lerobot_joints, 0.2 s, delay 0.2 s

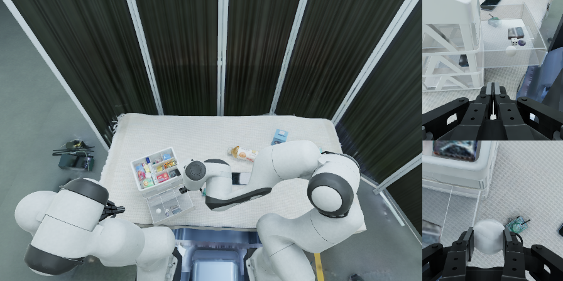R joints -65 30 113 -152 -58 141 11, 293 94 194, 24 13 -96, 60 -80 4, 30. L joints 10 -7 62 -155 -28 105 112, 186 420 156, 31 -76 -58, -92 -38 0, 1. Camera -161 -24 1243, 56 3 -83, 3 -100 -2
{"right_j1.pos": -65.3, "right_j2.pos": 30.2, "right_j3.pos": 112.6, "right_j4.pos": -152.1, "right_j5.pos": -58.3, "right_j6.pos": 141.0, "right_j7.pos": 11.0, "right_grip.pos": 35, "left_j1.pos": 10.0, "left_j2.pos": -6.6, "left_j3.pos": 62.5, "left_j4.pos": -154.8, "left_j5.pos": -28.5, "left_j6.pos": 104.8, "left_j7.pos": 112.2, "left_grip.pos": 2}

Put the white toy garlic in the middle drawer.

{"right_j1.pos": -48.7, "right_j2.pos": 26.0, "right_j3.pos": 105.8, "right_j4.pos": -145.4, "right_j5.pos": -52.2, "right_j6.pos": 142.8, "right_j7.pos": 10.4, "right_grip.pos": 0, "left_j1.pos": 10.0, "left_j2.pos": -6.6, "left_j3.pos": 62.5, "left_j4.pos": -154.8, "left_j5.pos": -28.5, "left_j6.pos": 104.8, "left_j7.pos": 112.2, "left_grip.pos": 0}
